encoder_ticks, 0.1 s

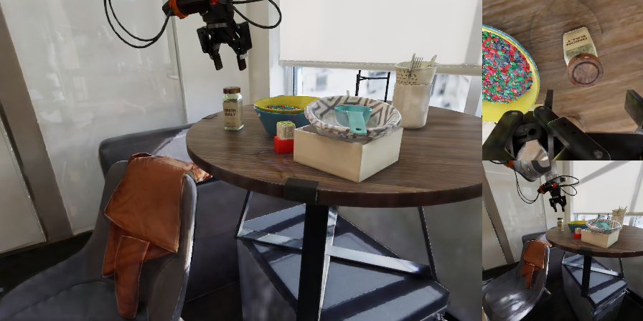R joints -47 12 38 -93 -6 118 -6, 664 -150 156, 25 -1 -97, 5 100 0, 75. Camera 70 -618 209, 74 56 -37, 59 -81 -5
1509,2180,2475,987,1983,3389,1985,75

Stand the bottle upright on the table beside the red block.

1508,2181,2474,957,1983,3422,1987,75
